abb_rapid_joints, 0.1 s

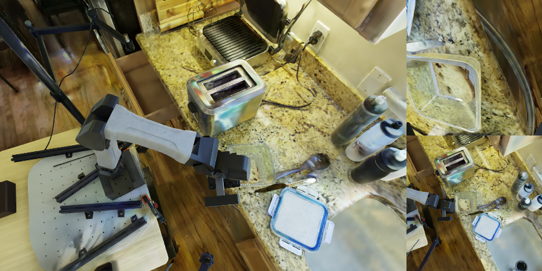R joints -41 105 86 -54 -13 76, 351 -202 130, 36 -2 -93, -84 43 -33, 45. Camera 156 -398 826, 22 40 -89, 88 -48 0
MoveAbsJ [-41.3,105.2,86.0,-54.0,-13.1,76.3], vmax, fine, tool0;
g_MoveTo 45.0;

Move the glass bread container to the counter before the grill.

MoveAbsJ [-40.9,106.9,87.1,-54.4,-12.5,76.0], vmax, fine, tool0;
g_MoveTo 44.4;
